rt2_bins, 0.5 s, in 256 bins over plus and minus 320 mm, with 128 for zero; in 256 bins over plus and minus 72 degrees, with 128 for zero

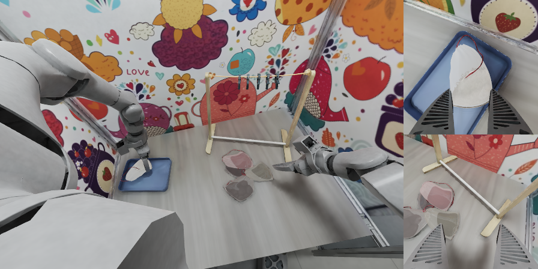R 441 -151 142, 47 31 -83, 70 -70 14, 119. L 344 537 66, -20 18 -96, 70 72 -1, 84. Base. Head 15 54. Camera 52 41 818, 55 24 -80, 22 -97 -14

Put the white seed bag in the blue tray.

0 128 128 128 128 128 128 3 119 142 129 128 126 142 90 128 128 128 128 128
